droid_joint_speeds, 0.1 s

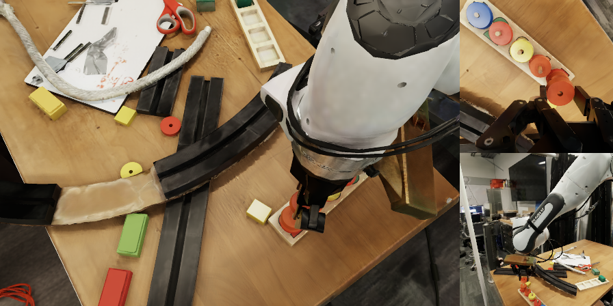R joints 19 22 -5 -119 4 141 68, 574 148 91, 0 2 -100, 83 56 1, 38. Camera 778 199 596, -33 -31 -89, -70 71 1

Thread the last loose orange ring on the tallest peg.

[0.01, 0.02, 0.00, 0.01, 0.00, 0.01, 0.01, 1.00]
